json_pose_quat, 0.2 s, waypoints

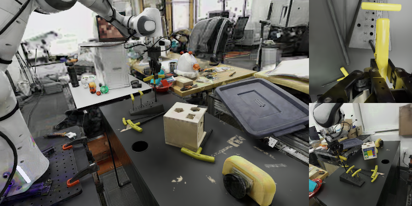R 663 222 197, -5 -1 -100, 14 99 -1, 19. Camera 196 -633 490, 42 80 -43, 86 -50 -9
{"arm": {"position": [0.663, 0.222, 0.197], "rotation": [0.025, -0.071, -0.997, 0.005], "gripper": 0.019}}

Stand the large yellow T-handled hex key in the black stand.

{"arm": {"position": [0.661, 0.221, 0.185], "rotation": [0.021, -0.072, -0.997, 0.003], "gripper": 0.000}}
